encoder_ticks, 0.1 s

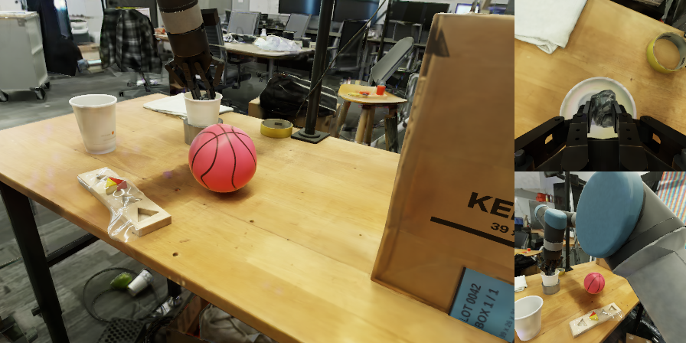R joints -178 -41 41 69 -270 160, 701 159 111, 36 2 -93, 36 -93 12, 23. Camera 115 -371 312, 76 48 -44, 56 -83 6
22,1576,2512,2838,-1027,3864,23

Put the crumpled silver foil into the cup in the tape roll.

25,1576,2523,2829,-1025,3865,0
